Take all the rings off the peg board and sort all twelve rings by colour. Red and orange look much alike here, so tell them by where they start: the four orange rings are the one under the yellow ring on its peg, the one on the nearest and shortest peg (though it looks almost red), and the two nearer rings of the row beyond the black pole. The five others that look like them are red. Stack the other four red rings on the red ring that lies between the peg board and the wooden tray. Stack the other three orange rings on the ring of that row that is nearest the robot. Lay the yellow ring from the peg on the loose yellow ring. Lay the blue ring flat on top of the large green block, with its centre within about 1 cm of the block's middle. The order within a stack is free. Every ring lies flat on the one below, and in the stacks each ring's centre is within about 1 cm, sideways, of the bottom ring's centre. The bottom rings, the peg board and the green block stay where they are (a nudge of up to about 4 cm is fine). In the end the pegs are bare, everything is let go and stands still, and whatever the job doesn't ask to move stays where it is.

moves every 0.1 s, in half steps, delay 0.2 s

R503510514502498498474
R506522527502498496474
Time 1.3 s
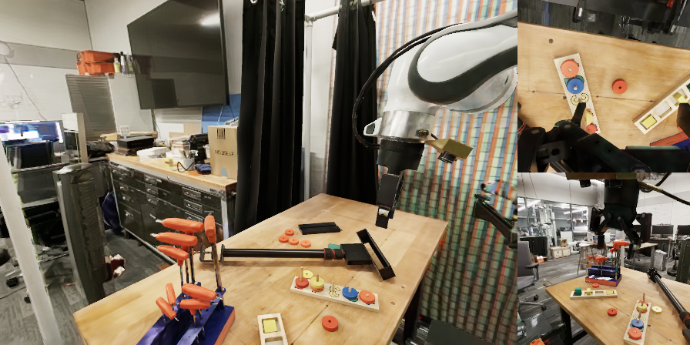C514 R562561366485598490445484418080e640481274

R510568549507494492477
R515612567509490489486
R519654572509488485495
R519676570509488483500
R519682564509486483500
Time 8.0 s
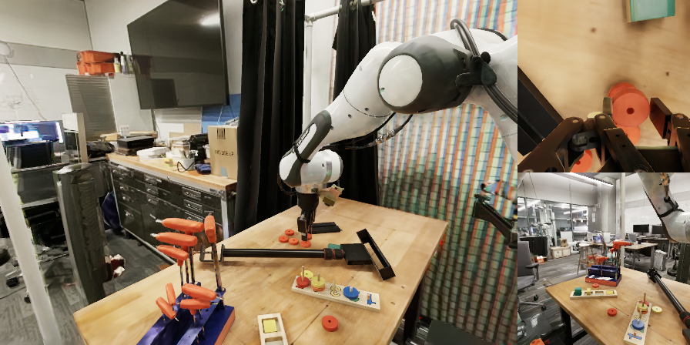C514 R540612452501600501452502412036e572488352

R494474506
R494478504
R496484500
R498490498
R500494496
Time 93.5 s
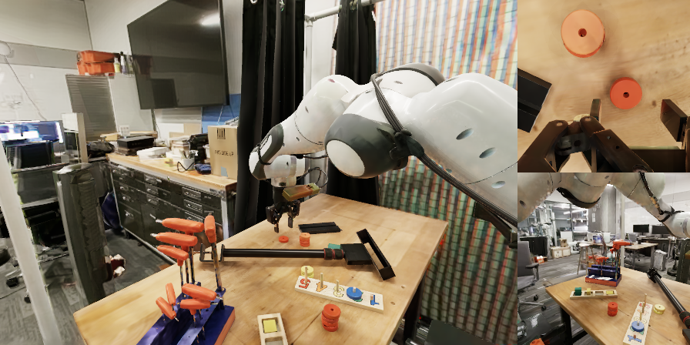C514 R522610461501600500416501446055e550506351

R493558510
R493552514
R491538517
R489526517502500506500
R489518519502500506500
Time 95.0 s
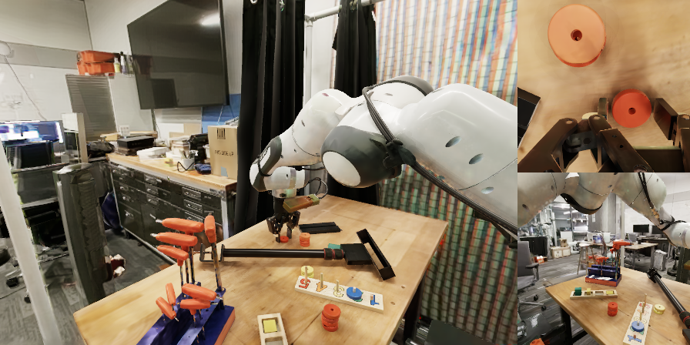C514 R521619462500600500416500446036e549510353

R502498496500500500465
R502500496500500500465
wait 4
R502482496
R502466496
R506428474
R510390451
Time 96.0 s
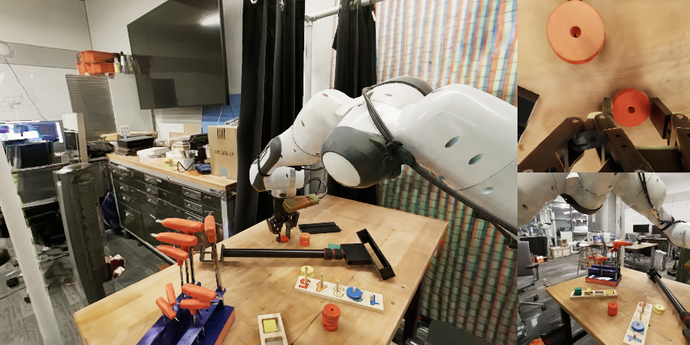C514 R521619462500600500416500446036e549508351

R518384399
R529394354494500498490
R538420316492502497490
R543444299492504497490e598350377
R546464293494504500490e623358385
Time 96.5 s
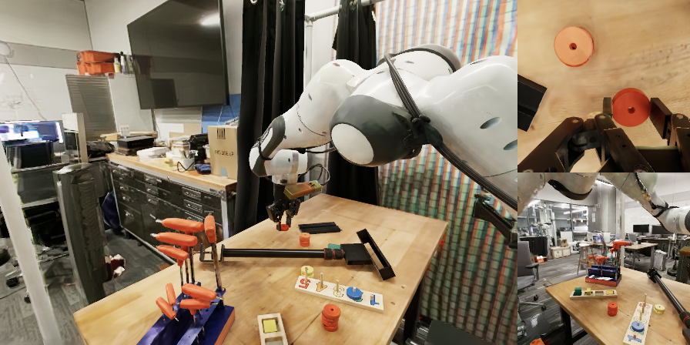C514 R521602451500600502417501444036e553496341

R546472291494504502490
R544478291496502504490
R542484291496502506490
R536492288493502508490
R530500286491502511490
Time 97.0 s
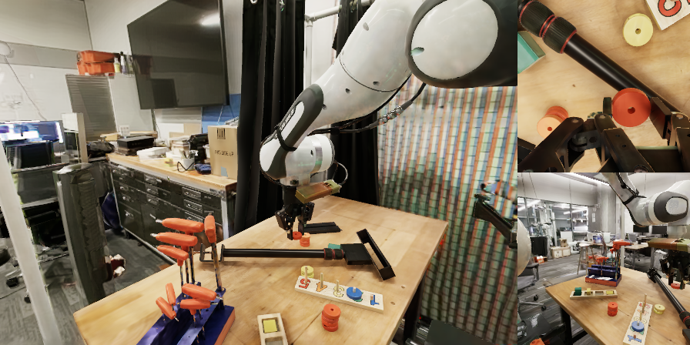C514 R528597423504600503417506445036e568478325

R524506287489502517490
R518502293490502521490
R517504307495502520490
R520508321497502516490
R520514363499504512490
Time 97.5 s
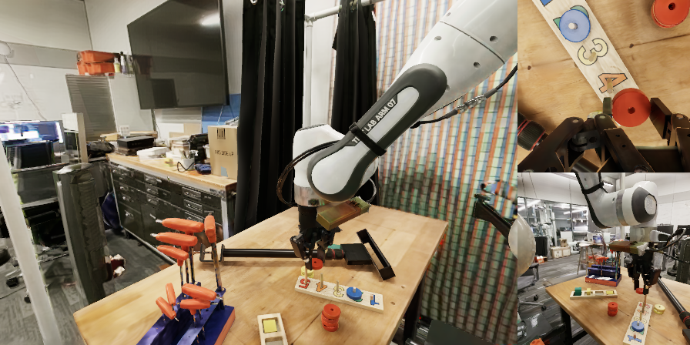C514 R535600385505600500417504445036e606468323

R519518403501504508490
R516512447504504504490
R512506477
R511500493
R508498501
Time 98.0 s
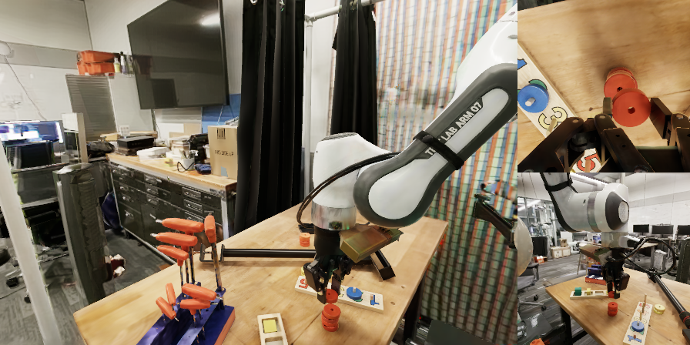C514 R536603367500600498417499444036e622469322

R510498503
R510498503
R508498501
R504498498
hold
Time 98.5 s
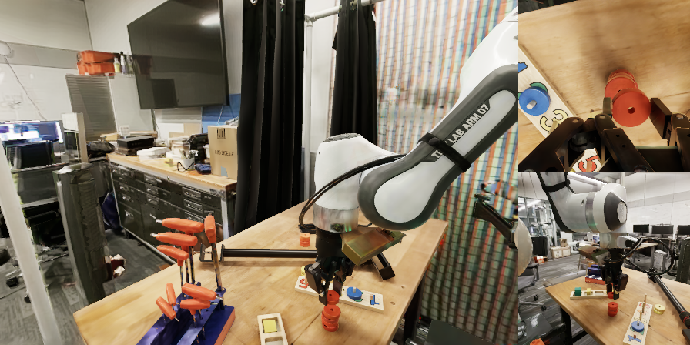C514 R537603366500600500416500445036e623470321

hold
hold
hold
hold
R502510502
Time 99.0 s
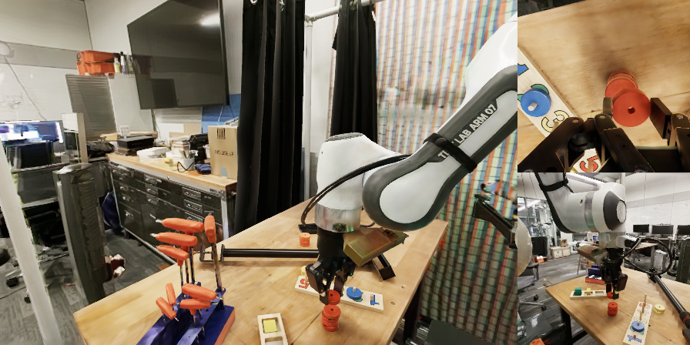C514 R537602366500600500416500446036e624470321

R504522500
R504532502
R504540504
R504538506
R501534508
R497524508
R495516508
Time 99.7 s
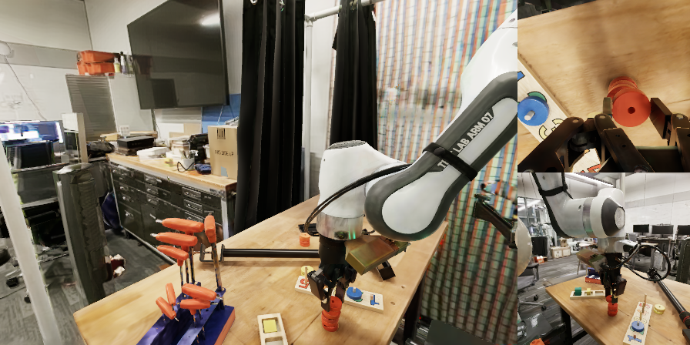C514 R538606365500600501416500446036e621469321

R496512506
R496508506
R496508506
R496508506
R496506506
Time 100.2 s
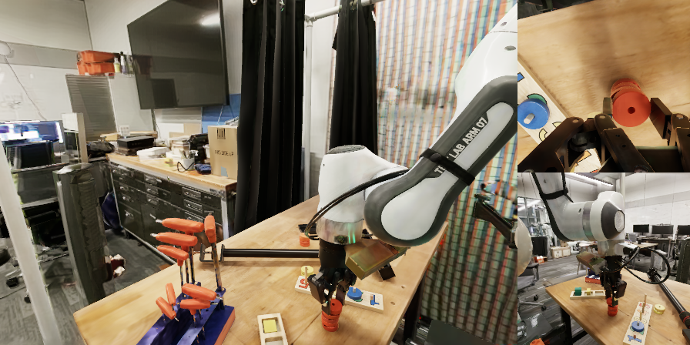C514 R538608365500600501416501446036e619469321

R496504506
R496500506498498500520
R496498504498500500520
R498498502498500500520
R500498500498500500513
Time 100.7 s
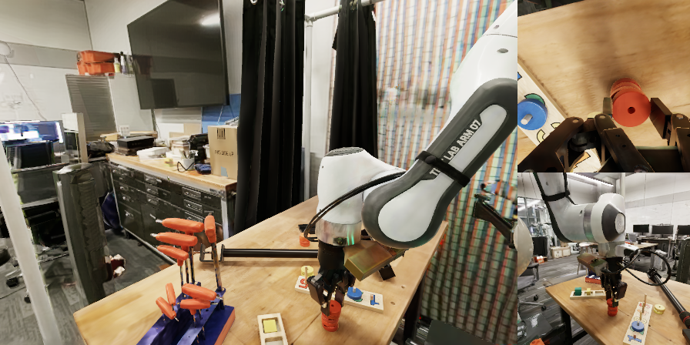C514 R538609366500600500416500446039e617469322

R500500498500500500505
R502500498
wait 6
R502486498
R502470498
R515442511
R530416526
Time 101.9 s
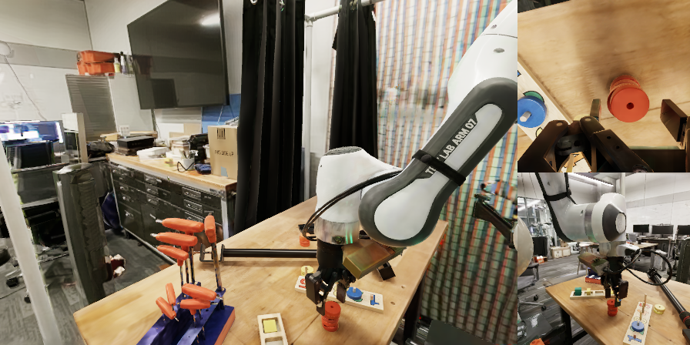C514 R537609366500600500416500446055e618469322

R560428557
R586450581
R601488590
R605518590
R579530566
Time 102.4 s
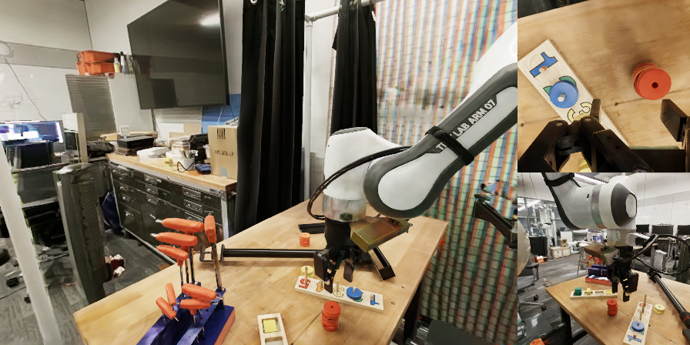C514 R547600376500600500415500447055e628471319

R551534548
R524526532
R510518521504496496500
R503510516504496496500
R501504514
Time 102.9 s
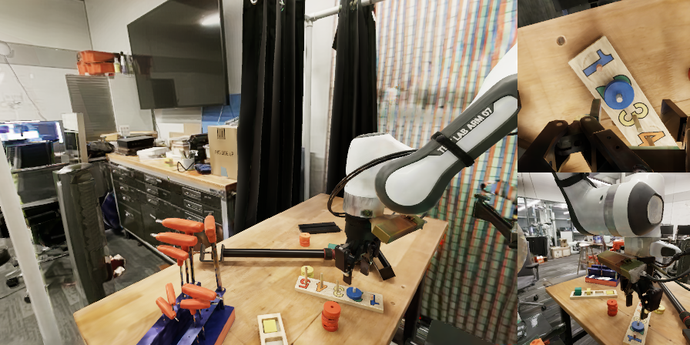C514 R557604383499600498415498447055e631472319

R499502514
R499500514
R499500512
R499500508
R500500504
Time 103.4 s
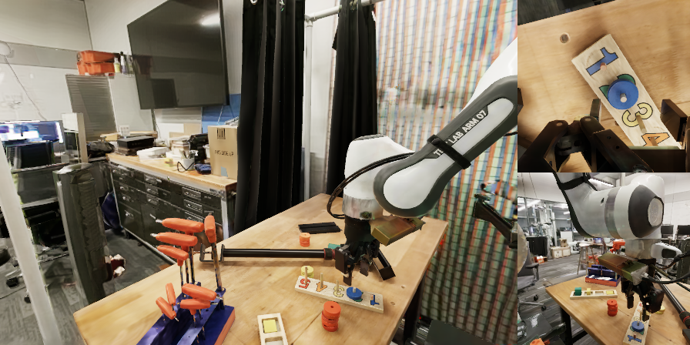C514 R558605385500600499416500446055e628471320

hold
hold
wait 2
R500516498
R502534498
R502552496
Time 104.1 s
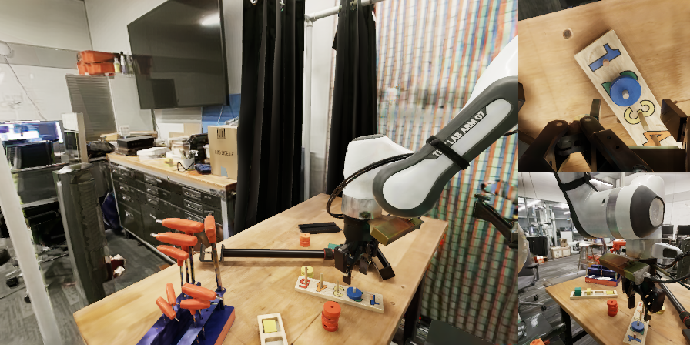C514 R558605386500600500416500446055e626471321

R505564492
R503558490
R503546492
R501530492
R501518492
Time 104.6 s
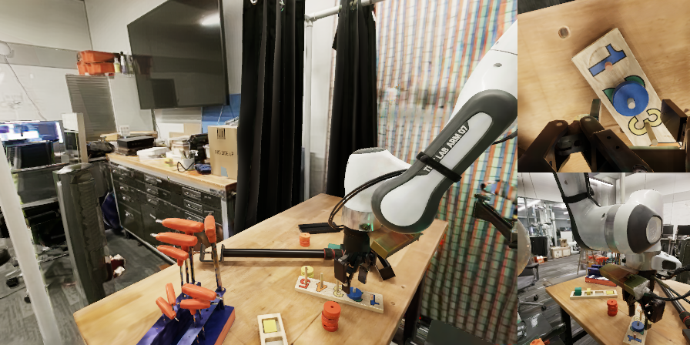C514 R558614386500600501416501445055e619469324

R501510492
R499504490
R499502490496502504500
R497502490
R499502492
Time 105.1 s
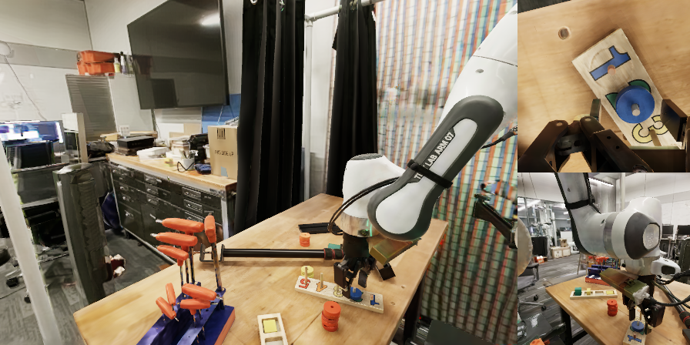C514 R558616386501600501416502445055e614469325

R499502492
R498502494500502502460
R498500496500500502460
R500500498500500500460
R500498500500502500460
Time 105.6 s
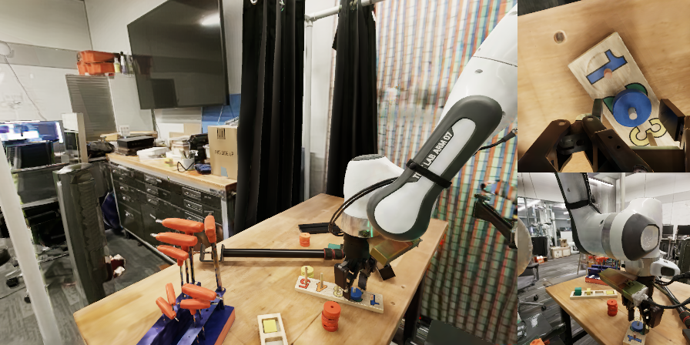C514 R558616385500600500416500445048e614469325

R500498502500502500464
R500498502500502500465
R500498502500500500465
hold
hold
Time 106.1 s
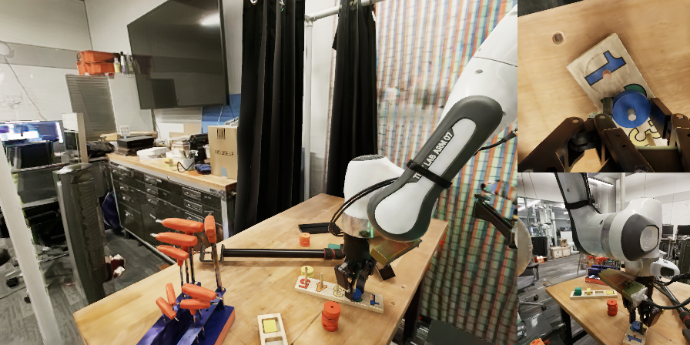C514 R558616385500600500416500446035e614469325

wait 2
R500488500
R498476498
R498444496
R498416494
R499388512
R500372530
R504400577
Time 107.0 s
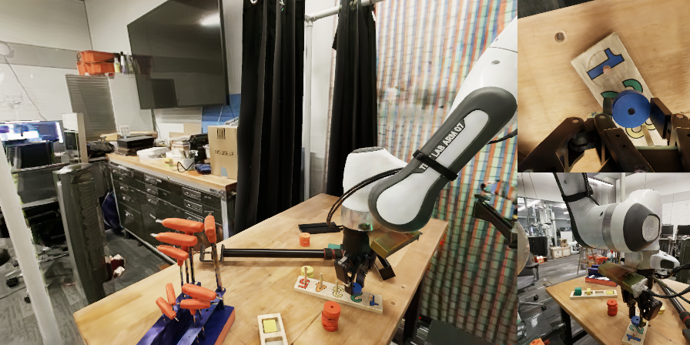C514 R557610385500600499417500445035e620469322

R507436615
R509476641
R506500653499500492490
R503522643497498486490
R500514630505496484490
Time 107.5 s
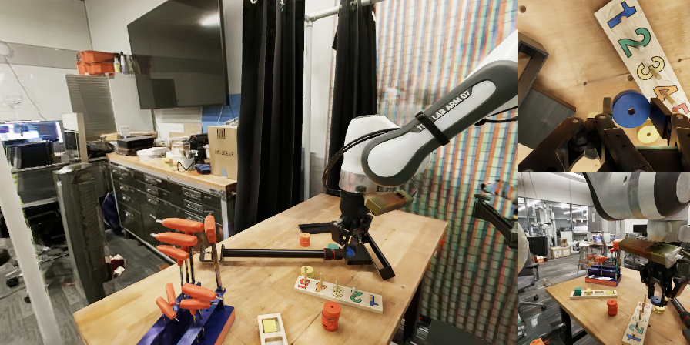C514 R557595402493600498415493447035e625471322

R498494626513496483490e369494538
R503492617518496479490e442512554
R502494584511496485490e498518554
R503518594505498492490e554544602
R504538611
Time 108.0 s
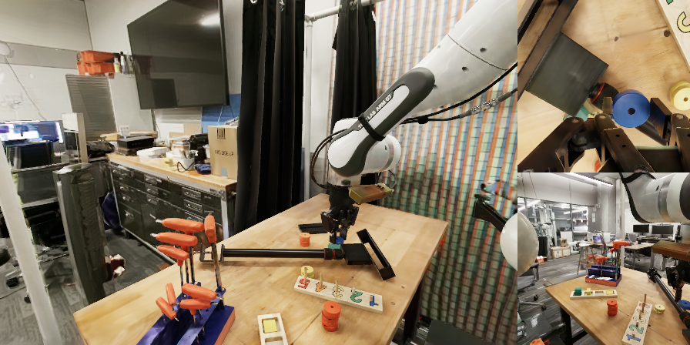C514 R557597420497600499416497446035e607470331

R496546600
R492552582494504502490
R488554551494504502490
R487550533
R488540523
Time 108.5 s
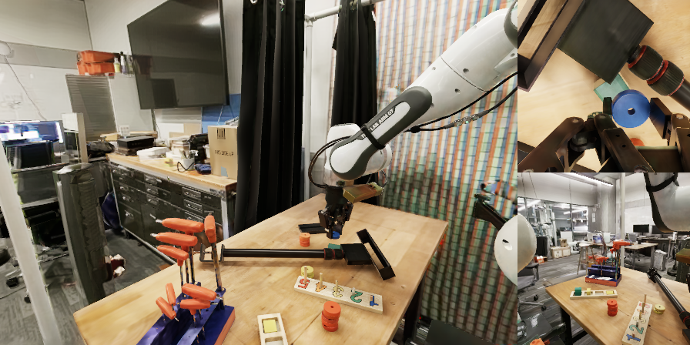C514 R559604435498600500416498445035e615478347

R490534521502502494490
R492518521505502492490
R492506523506502494490
R492498523506502494490
R494494524506502494490
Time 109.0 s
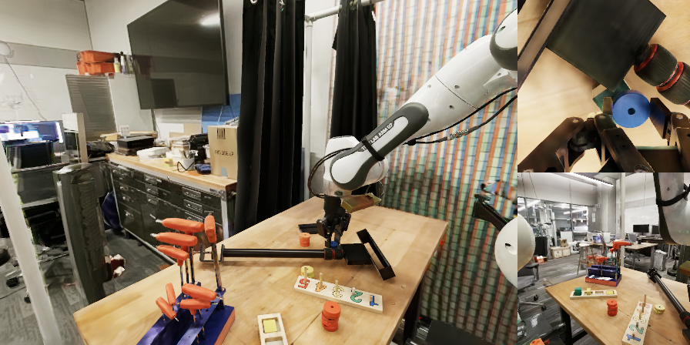C514 R558611435498600497416496445035e618483354

R494494524506502494490
R494496522506502494490
R495496518504502494490
R497498512
R500500506
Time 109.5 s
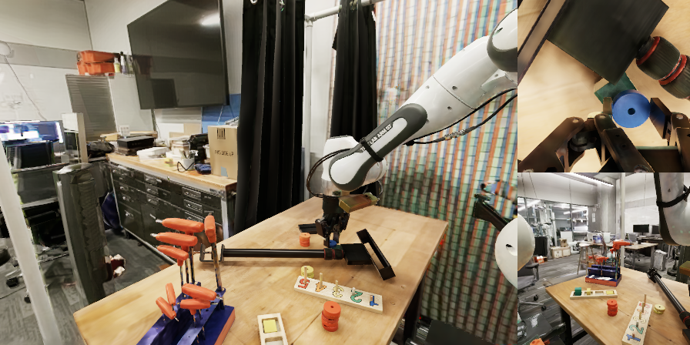C514 R557611437499600499416499446035e617483354

hold
R504500498
R504500496
hold
hold
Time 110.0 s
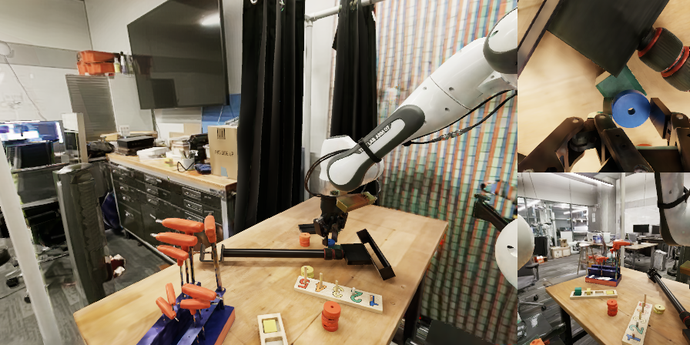C514 R557611438500600500416500446035e617484355

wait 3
R504502496500504502490
R510504495500512502490
R515506491500516502490
R517508489500518502490
R513508489502514502490
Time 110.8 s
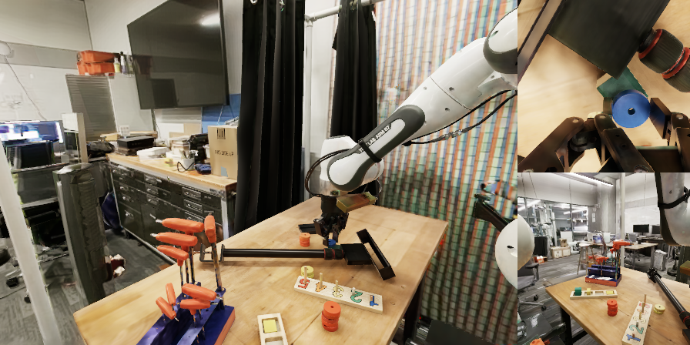C514 R558611438501600499414500449035e617484355

R509506489502508502490
R505504490
R503502492
R502500494
R502500494
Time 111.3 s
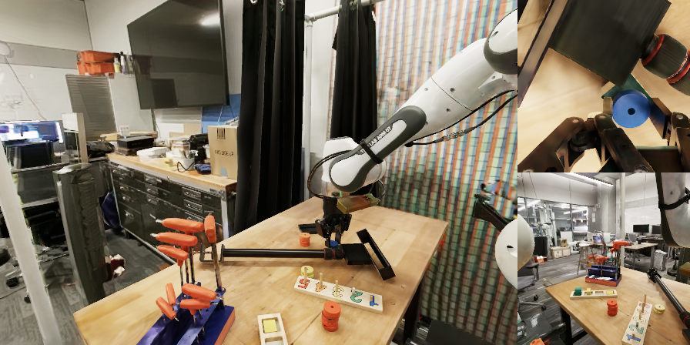C514 R559612438501600498412500453035e617484355

R502500494
R504498494
R504496494500502500514
R502496496500502500511
R500496498500502500511
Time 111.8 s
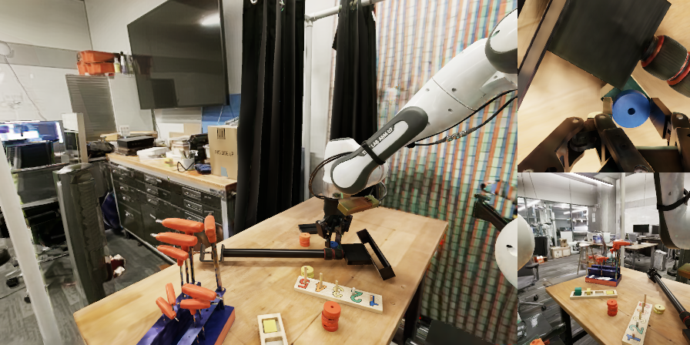C514 R560612437500600500411500454035e617484355

R498498500500500500505
hold
hold
hold
hold
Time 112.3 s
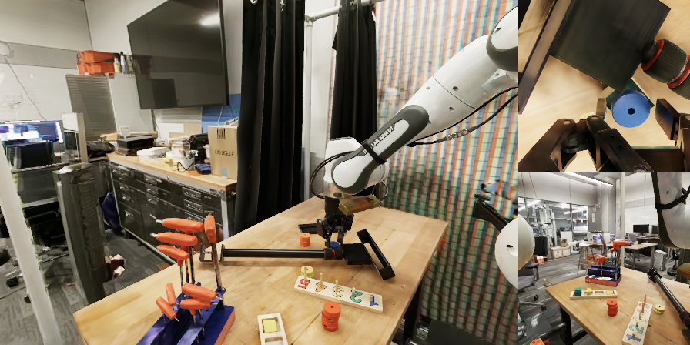C514 R560612437500600500411500455046e617482353

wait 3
R498484502
R498466502
R500416500
R504368498
R523336486498496496509
R542324471498496494509e431422354
R551362462499496490506e402434358
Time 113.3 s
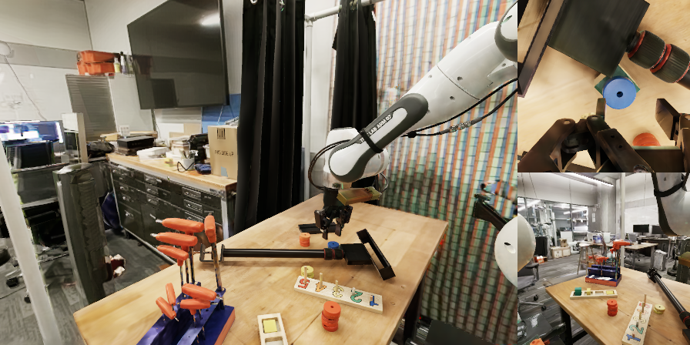C514 R558601437496600500410497456047e614479348

R555406458499496488500
R547458461499496486500
R540492471499496484500
R532506478499496484500e430498467
R521506484497496490500
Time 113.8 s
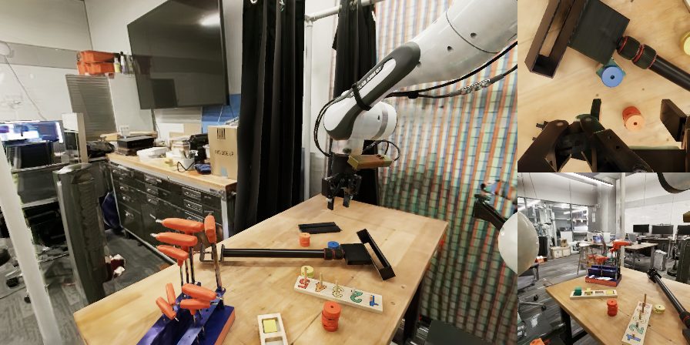C514 R562578433495600501410496456055e599469326

R513504489494496496500
R509502493494496500500
R506502494496496500500e504500506
Re504500504
hold
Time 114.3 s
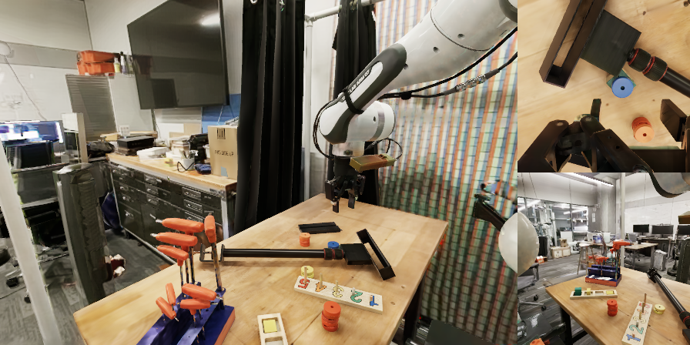C514 R565579432500600501410501456055e592469323

R494498500
R494498502
R496498502
R500496504
R500496504
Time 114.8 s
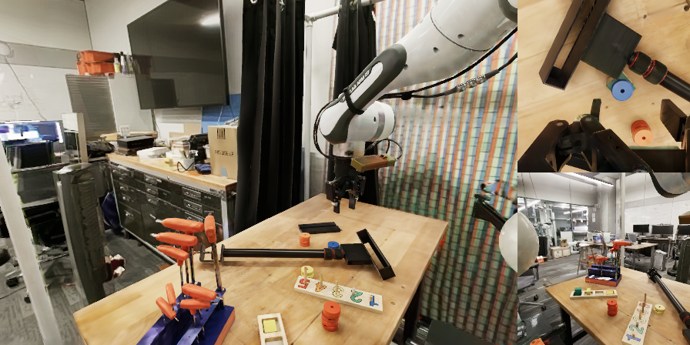C514 R565580431501600500411501454055e592469323

R502496504
hold
hold
hold
hold
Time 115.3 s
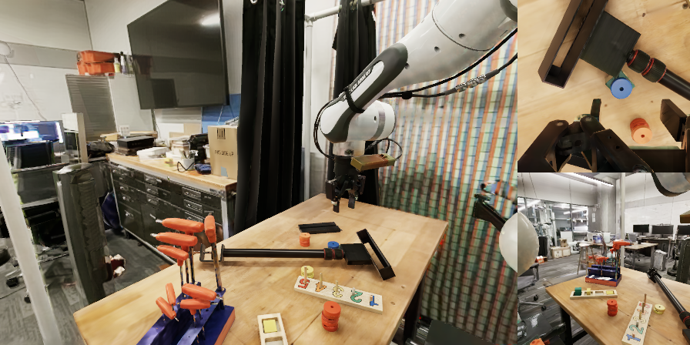C514 R565579432500600500411500454055e592469323

hold
hold
hold
hold
hold
hold
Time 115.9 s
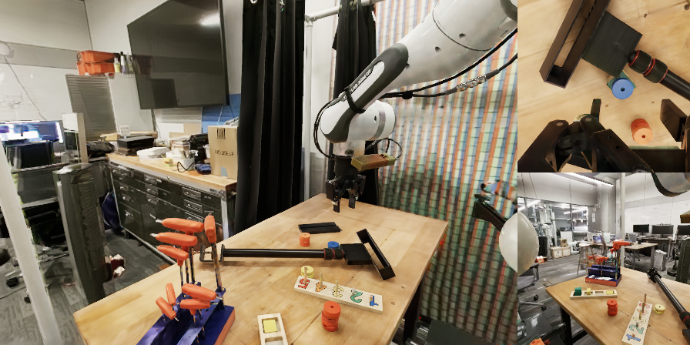C514 R565579432500600500411500454055e593469323

hold
hold
hold
hold
hold
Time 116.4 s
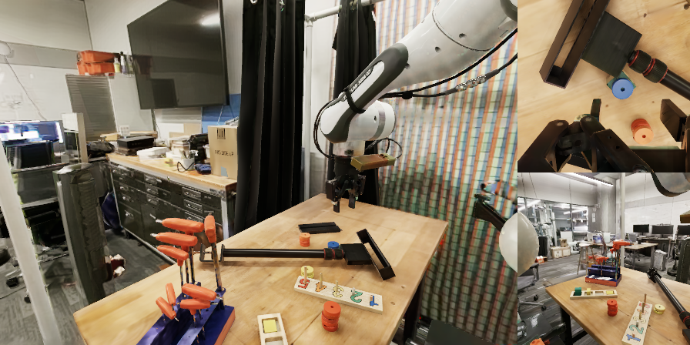C514 R565579432500600500411500454055e593469323

hold
hold
hold
hold
hold
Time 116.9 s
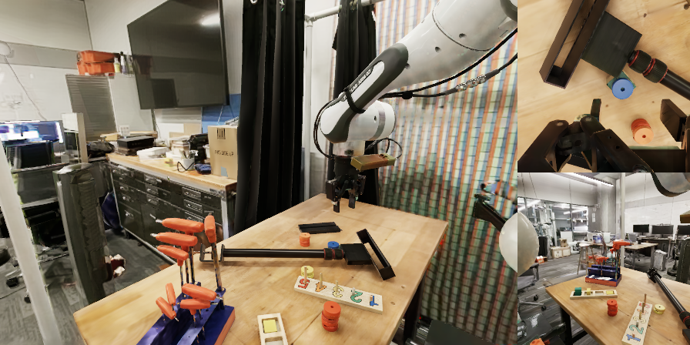C514 R565579432500600500411500454055e593469323

done
